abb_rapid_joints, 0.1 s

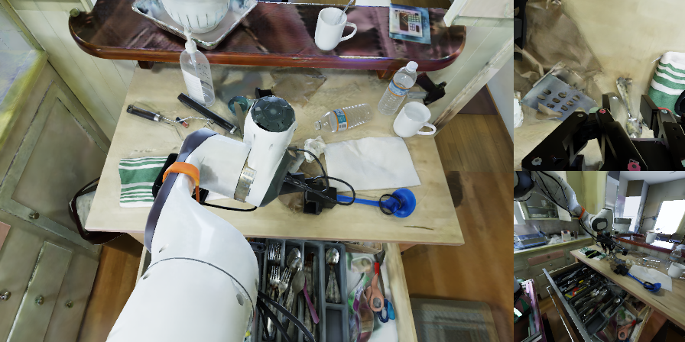R joints -13 18 4 -106 7 136 -30, 674 -91 110, 21 7 -98, -26 96 1, 40. Camera 309 -111 802, 46 3 -89, 9 -100 1
MoveAbsJ [-12.6,18.0,3.6,-106.0,7.3,135.6,-29.5], vmax, fine, tool0;
g_MoveTo 40.0;

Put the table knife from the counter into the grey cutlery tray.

MoveAbsJ [-9.1,36.9,3.7,-79.9,4.3,128.9,-26.9], vmax, fine, tool0;
